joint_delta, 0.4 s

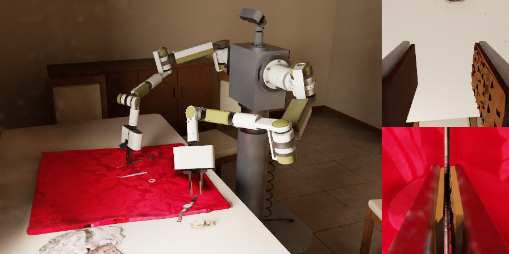R joints -14 85 -48 75 71 30, 615 -109 34, 17 4 -98, 26 -97 0, 2. L joints 14 46 -107 -58 106 43, 473 441 131, 12 49 -87, -97 25 1, 30. Camera 943 1678 867, -32 -88 -34, -94 34 0

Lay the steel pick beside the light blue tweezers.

R501554545470506644498 L500500500500500500499
